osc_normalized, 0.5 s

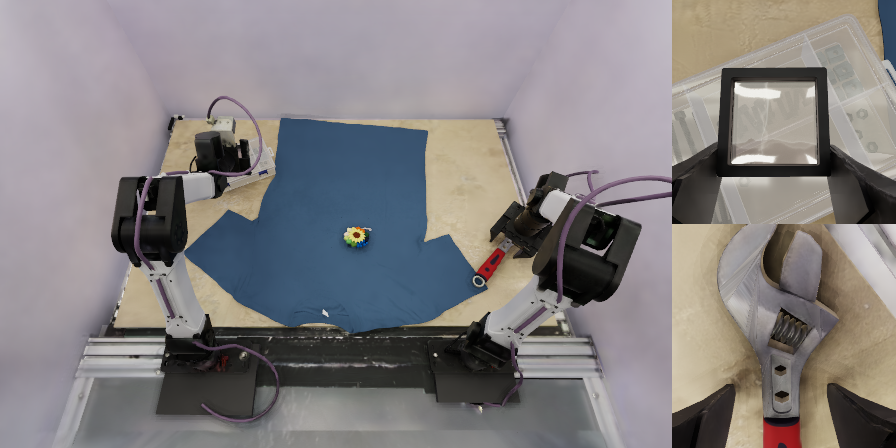R 284 -458 15, 17 -16 -97, -68 -73 0, 66. L 536 307 62, 86 0 -51, 0 -100 1, 69. Camera -110 11 855, 48 0 -88, 0 -100 0

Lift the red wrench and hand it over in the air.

[-0.003, -0.001, 0.008, 0.005, -0.003, -0.002, 1.00, 0.011, 0.016, 0.012, -0.009, -0.022, 0.001, -1.00]
